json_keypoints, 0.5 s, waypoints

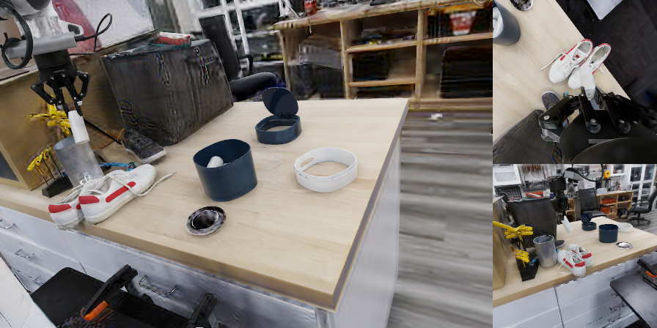R 432 395 243, -10 -3 -99, -74 67 6, 22. Camera -24 -415 431, 72 52 -47, 48 -85 -21
{"arm": {"points": [444.6, 398.2, 362.6, 447.8, 380.7, 242.1, 416.7, 409.3, 244.5]}}

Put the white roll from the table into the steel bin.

{"arm": {"points": [439.4, 474.8, 372.8, 457.5, 485.5, 254.2, 440.4, 495.9, 254.2]}}
